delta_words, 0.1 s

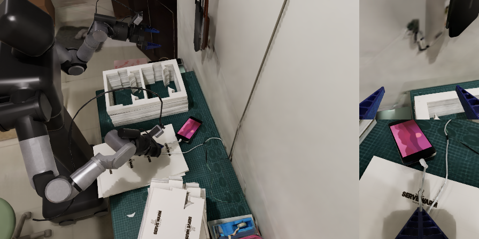R -86 1116 556, 53 74 41, 63 -2 -78, 2. L -109 891 1047, 96 27 10, 11 -1 -99, 103. Camera 1201, 0 84 53, 100 0 0

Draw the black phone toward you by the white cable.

R left 6 away 3 tipleft 1 close 2
